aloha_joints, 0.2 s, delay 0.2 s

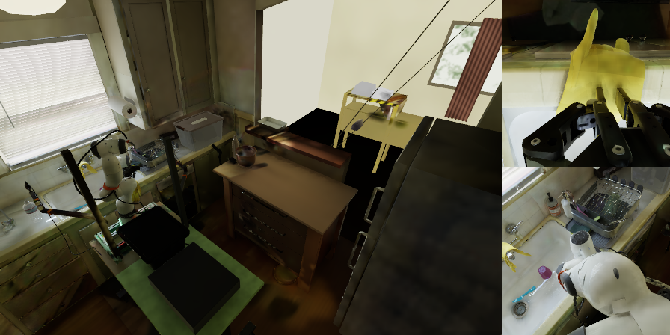R joints 0 -9 -32 -156 -8 148 -26, 339 -200 214, -1 1 -100, -1 100 1, 16. Camera -1650 438 1621, 54 -62 -57, -75 -66 0
[-0.005, -0.164, -0.558, -2.721, -0.145, 2.578, -0.448, 0.19]

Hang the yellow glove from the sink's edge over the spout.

[-0.087, -0.499, -0.390, -2.594, -0.216, 2.138, -0.136, 0.00]
